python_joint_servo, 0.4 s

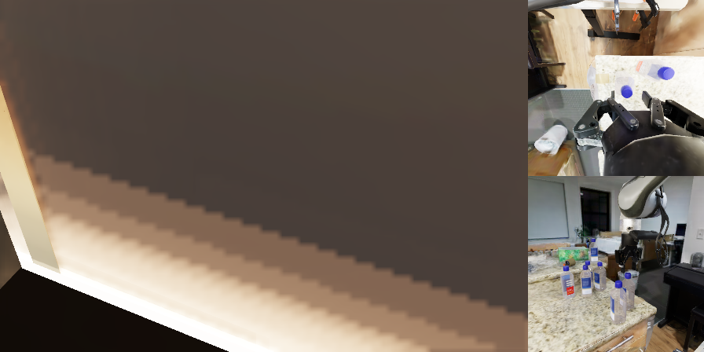R joints 5 -18 1 -144 1 126 7, 423 53 200, 0 0 -100, 0 100 0, 64. Camera 129 945 849, 31 -68 -66, -91 -41 0
arm.servo_j([0.094, -0.322, 0.023, -2.516, 0.018, 2.198, 0.124])
arm.gripper.move(0.064)

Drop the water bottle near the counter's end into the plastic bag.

arm.servo_j([0.094, -0.253, 0.025, -2.547, 0.019, 2.290, 0.125])
arm.gripper.move(0.065)
